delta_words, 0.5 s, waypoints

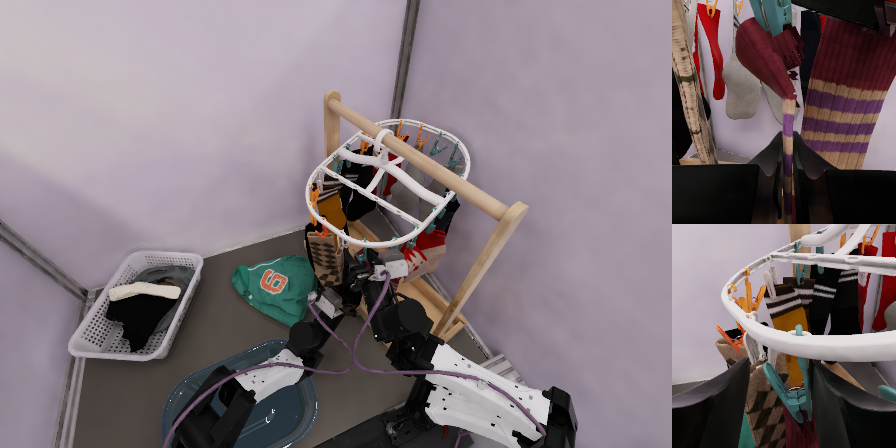R 49 531 410, -24 -32 92, 95 11 29, 44. L 69 645 407, 59 -52 62, 72 -1 -69, 4. Camera 916, 0 73 68, 100 0 0

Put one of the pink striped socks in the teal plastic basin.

R left 2 up 1 near 1 ccw 1 open 1 L left 10 down 4 near 2 tipaway 0 close 4
